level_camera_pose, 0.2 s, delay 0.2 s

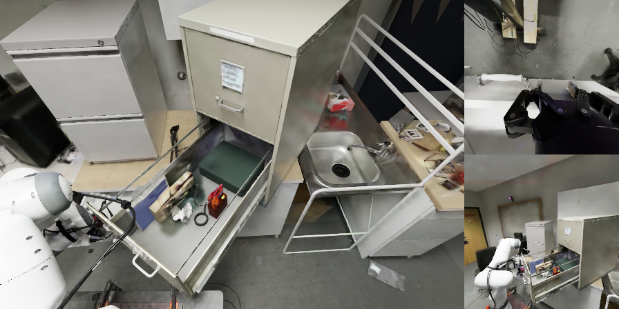R -656 1078 422, -1 100 0, -100 -1 -7, 71. Camera 1006, 0 75 66, 100 0 0
R336769355499600500400499493071

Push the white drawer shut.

R335772366499600509400500493070
